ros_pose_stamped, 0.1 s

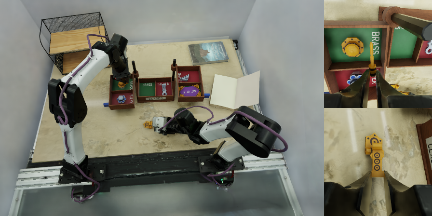R 197 -47 41, 36 79 -49, 91 -16 39, 22. L 407 103 131, 31 -11 -95, 3 -99 13, 11. Camera -166 -35 902, 47 -3 -88, -8 -100 -1
right_pose: {position: {x: 0.1971, y: -0.0471, z: 0.0405}, orientation: {x: -0.597, y: -0.624, z: -0.475, w: 0.168}}
right_gripper: {position: 0.0216}
left_pose: {position: {x: 0.4073, y: 0.1028, z: 0.1305}, orientation: {x: 0.986, y: 0.023, z: 0.154, w: 0.060}}
left_gripper: {position: 0.0112}

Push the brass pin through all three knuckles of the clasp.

right_pose: {position: {x: 0.1952, y: -0.0508, z: 0.0327}, orientation: {x: -0.608, y: -0.619, z: -0.469, w: 0.167}}
right_gripper: {position: 0.0000}
left_pose: {position: {x: 0.4072, y: 0.1029, z: 0.1306}, orientation: {x: 0.986, y: 0.023, z: 0.155, w: 0.060}}
left_gripper: {position: 0.0000}
